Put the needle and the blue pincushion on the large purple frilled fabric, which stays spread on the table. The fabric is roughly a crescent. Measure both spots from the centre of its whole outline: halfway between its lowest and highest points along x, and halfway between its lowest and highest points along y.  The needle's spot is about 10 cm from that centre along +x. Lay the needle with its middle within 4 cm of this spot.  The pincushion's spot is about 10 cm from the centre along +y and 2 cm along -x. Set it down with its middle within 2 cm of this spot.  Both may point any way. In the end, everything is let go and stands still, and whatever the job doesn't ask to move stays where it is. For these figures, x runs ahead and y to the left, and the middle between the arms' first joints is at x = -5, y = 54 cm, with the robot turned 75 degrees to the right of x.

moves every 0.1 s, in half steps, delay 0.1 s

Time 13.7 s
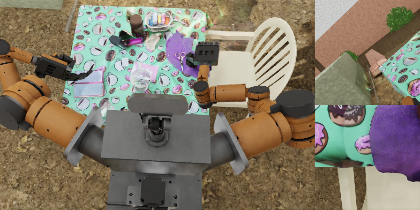C568 R559835453500600493426495433091e617782377 L375804440505535594600498495151e330789366

R501484520508476500488
R500490532512460499489
R506494542516450497484
R507496548518442495484
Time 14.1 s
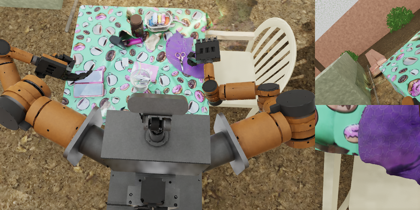C568 R558832459501600501444501417069e629779379 L375804440505535594600498495151e330789366

R513498551518442495484
R513496553520442495484
R515496551520446493487
R515496549518450493486
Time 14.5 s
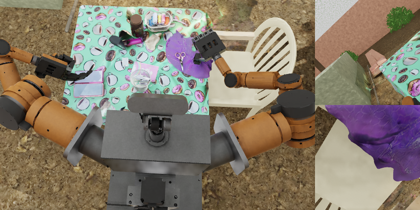C568 R557831469497599514488514402038e647768385 L375804440505535594600498495151e330789366

R510494543516458493491
R508494538516466493492
R503496524510478497500
R503498516506486498500e484504503
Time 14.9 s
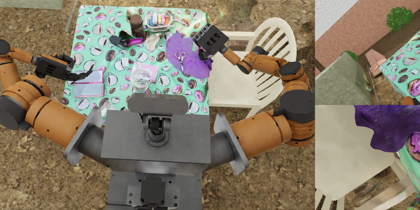C568 R559830476494597523518524405022e645759392 L375804440505535594600498495151e330789366

R500498508504492498500
R500498502
hold
hold
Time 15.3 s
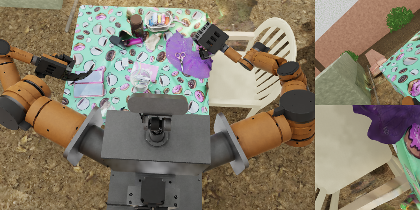C568 R559830478494597525523526406023e644759393 L375804440505535594600498495151e330789366

hold
R502500496498510500500
R502500492496518500500
R501500480494530498500
R505500474492540496500
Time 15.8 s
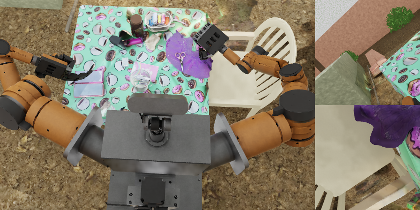C568 R560830477499597525513525404023e646762390 L375804440505535594600498495151e330789366

R500502468488544501505
R500502468488546501505
R496504468488536503500
R495504474492530500500e460550468
